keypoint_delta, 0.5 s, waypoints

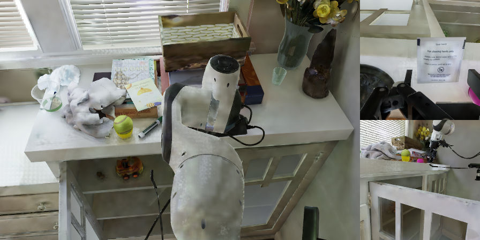R 88 731 605, -4 97 22, -99 -1 -16, 76. Camera 757, 0 74 67, 100 0 0

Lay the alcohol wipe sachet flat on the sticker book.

R498523506496500499505500501
